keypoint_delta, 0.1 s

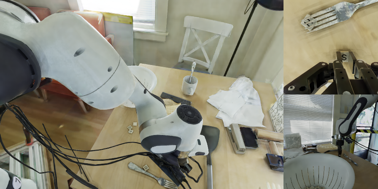R 117 674 264, 0 100 0, -68 0 73, 17. Camera 688, -2 70 72, 100 2 0

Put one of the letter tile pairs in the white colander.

R499499500487501512511501487
